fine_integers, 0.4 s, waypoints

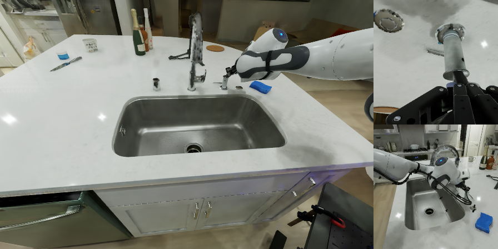R 842 -360 93, 61 -26 -75, 40 92 1, 0. Camera 452 422 474, 48 -55 -68, -72 -69 4
84168,-36002,9340,5002,23682,-1809,0

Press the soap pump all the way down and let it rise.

84823,-36410,5654,4869,23671,-1877,24
